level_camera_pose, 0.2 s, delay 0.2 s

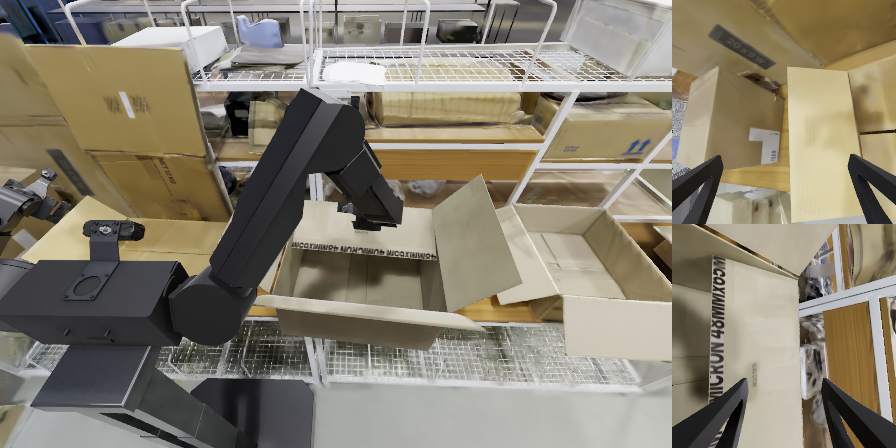R 55 579 624, -43 61 67, 11 -70 71, 57. L -900 577 672, -42 60 68, 78 63 -7, 99. Camera 1014, -1 71 70, 100 1 0
R514645406457561567511430571057 L275644418458560568578563493099

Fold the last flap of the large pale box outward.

R514651409458559569514429569057 L275644418458560568578563493100
